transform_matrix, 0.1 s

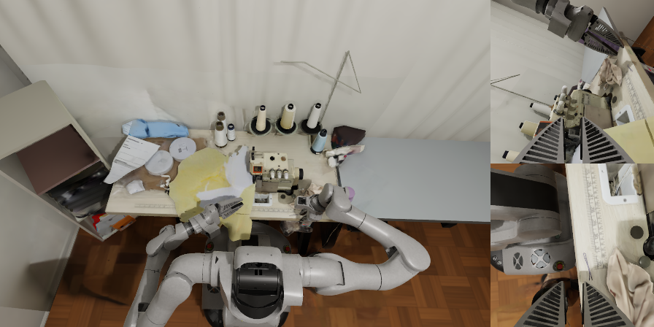R 321 -242 66, 9 16 -98, 99 -11 7, 23. L 343 60 166, 55 -83 -9, -35 -13 -93, 21. Camera -161 46 1324, 52 0 -85, 3 -100 2
right matrix: 0.102 0.991 0.086 0.321 0.980 -0.115 0.161 -0.242 0.169 0.068 -0.983 0.066; gripper: 0.023
left matrix: -0.761 -0.351 0.546 0.343 -0.538 -0.130 -0.833 0.060 0.363 -0.927 -0.090 0.166; gripper: 0.021

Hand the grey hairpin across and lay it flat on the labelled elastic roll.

right matrix: -0.048 0.999 0.008 0.347 0.998 0.047 0.043 -0.228 0.042 0.010 -0.999 0.082; gripper: 0.017
left matrix: -0.831 -0.281 0.480 0.342 -0.497 -0.013 -0.868 0.046 0.250 -0.960 -0.129 0.170; gripper: 0.015
